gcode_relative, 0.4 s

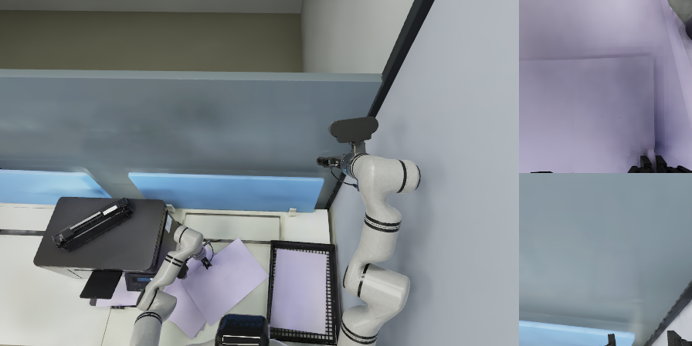R 520 -229 601, 61 8 -79, 15 -99 2, 62. L 348 200 43, -3 -2 -100, 76 65 -3, 8. Camera 75 -43 1294, 49 2 -87, 3 -100 -1

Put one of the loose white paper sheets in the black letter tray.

T2 G91 G1 X-29.6 Y-24.9 Z81.8 A-7.9 B8.8 C11.3 S0.0
